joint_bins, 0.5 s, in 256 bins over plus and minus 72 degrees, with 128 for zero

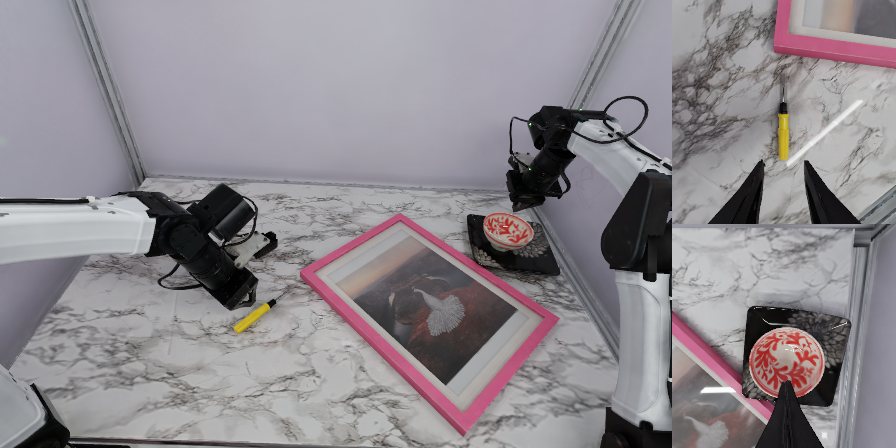R joints 0 133 129 -70 0 0, 515 -403 131, 29 0 -96, 0 -100 0, 0. L joints -39 89 59 -40 2 0, 263 176 93, 27 -25 -93, -65 -76 1, 41. Camera -167 24 640, 76 -2 -65, 1 -100 4

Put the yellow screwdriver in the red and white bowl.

128 128 128 128 128 128 0 128 131 126 133 128 128 115
